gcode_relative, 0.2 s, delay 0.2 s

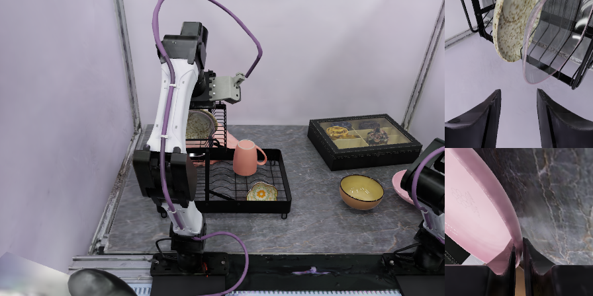R 169 -398 54, 52 -11 -85, -83 18 -53, 7. L 220 319 375, 64 -4 -76, -76 1 -65, 35. Camera -625 226 790, 83 -1 -55, 0 -100 0

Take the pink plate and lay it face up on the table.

T1 G91 G1 X-0.3 Y-0.4 Z-11.0 A0.4 B-0.8 C2.4 S0.0
T2 G91 G1 X11.6 Y-0.5 Z-17.5 A0.3 B1.6 C-1.4 S34.1
